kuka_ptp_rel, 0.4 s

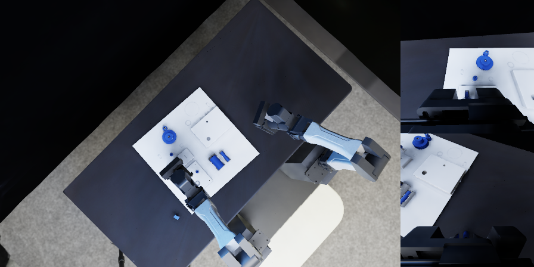R joints 6 83 41 -15 -8 -11, 302 -202 34, 52 19 -83, 34 -94 0, 36. L joints -8 107 62 1 -1 -1, 452 188 40, 71 -8 -70, -12 -99 -1, 8. Camera 402 99 1428, 5 -6 -100, -75 -66 0

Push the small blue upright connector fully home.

L: PTP_REL {A1 0.10, A2 3.44, A3 9.32, A4 -11.70, A5 0.23, A6 -0.02}
L: GRIP(7.5)
